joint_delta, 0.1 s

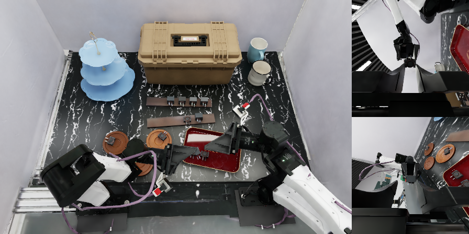R joints 30 33 22 4 -44 61, 128 -76 234, 30 95 -10, 39 -21 -90, 58. L joints -49 83 13 78 55 105, 117 -20 206, -25 -96 9, 33 -17 -93, 31. Camera -164 50 946, 49 -3 -87, -5 -100 0

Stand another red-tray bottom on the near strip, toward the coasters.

R540517487536538517501 L506500510506507507489
